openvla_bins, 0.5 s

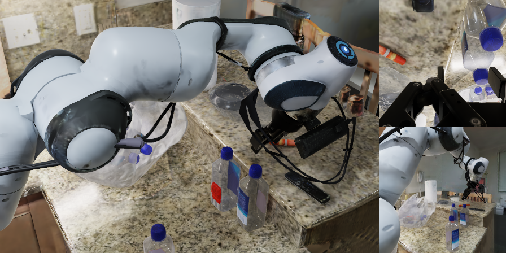R 179 41 1117, -26 51 82, -80 36 -48, 61. Camera 886, 0 -83 -56

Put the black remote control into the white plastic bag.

167 148 113 126 134 129 173
